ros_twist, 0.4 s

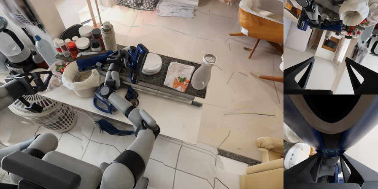R 629 111 332, 99 13 0, -3 22 97, 48. L 275 259 511, 93 0 -37, -14 93 -34, 89. Camera 29 -226 999, 50 17 -85, 33 -94 0

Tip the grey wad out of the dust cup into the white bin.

right_twist: {linear: {x: 0.023, y: -0.059, z: -0.019}, angular: {x: 0.64, y: 0.13, z: 0.13}}
right_gripper: {position: 0.003}
left_twist: {linear: {x: 0.000, y: 0.000, z: 0.000}, angular: {x: 0.00, y: 0.00, z: 0.00}}
left_gripper: {position: 0.090}
